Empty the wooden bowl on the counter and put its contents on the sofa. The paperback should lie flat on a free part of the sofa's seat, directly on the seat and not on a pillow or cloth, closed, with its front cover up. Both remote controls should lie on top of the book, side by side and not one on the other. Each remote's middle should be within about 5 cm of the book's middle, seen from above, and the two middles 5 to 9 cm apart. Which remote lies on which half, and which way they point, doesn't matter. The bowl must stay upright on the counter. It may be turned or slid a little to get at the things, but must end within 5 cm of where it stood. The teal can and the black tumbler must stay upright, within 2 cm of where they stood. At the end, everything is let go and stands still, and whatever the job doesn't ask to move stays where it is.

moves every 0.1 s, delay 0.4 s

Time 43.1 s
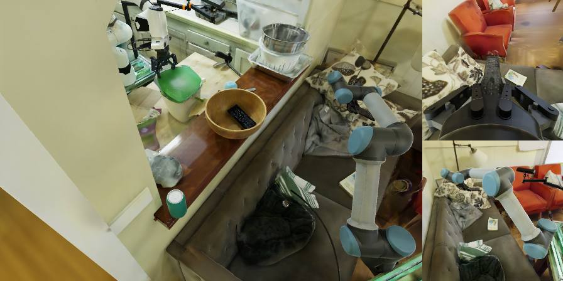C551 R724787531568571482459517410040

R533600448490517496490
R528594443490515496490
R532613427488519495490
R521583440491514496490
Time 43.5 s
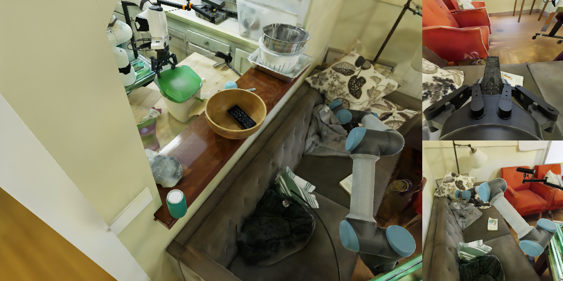C551 R744838516561563453435506424040

R511550461494509497490
R504522482497504499490
R501506496
hold
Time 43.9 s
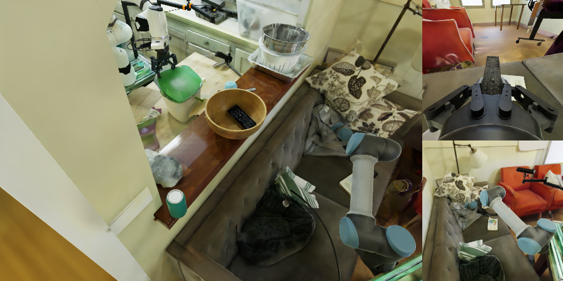C551 R754872495553554434421501438040

hold
hold
R501507500
R501513500
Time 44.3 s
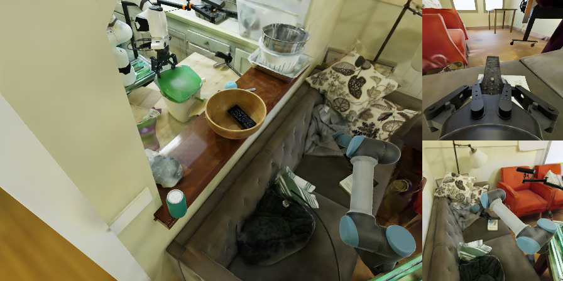C551 R756881488550550429418500443040

R501517500
R500516500
R500516500
R501517500
R501518501
R501517501
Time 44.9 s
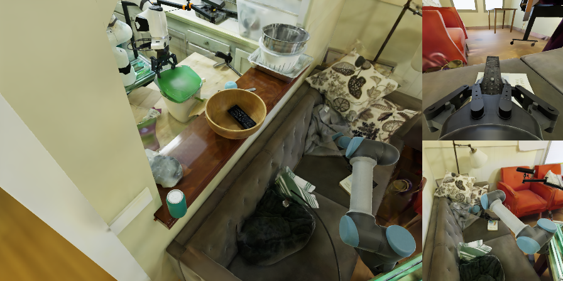C551 R756885488550550429418500443040

R500514501
R500512500
R500510501
R500508501
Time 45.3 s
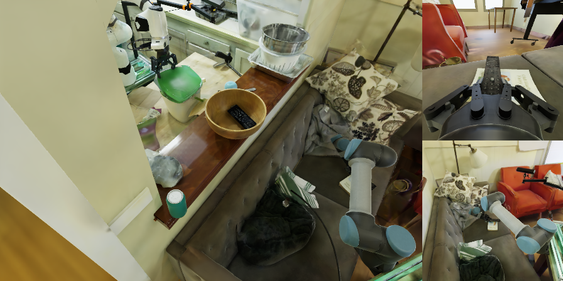C551 R756891488549550429418500443040

R500505501
R500504500
R500502500500500500516
R500502500500500500516
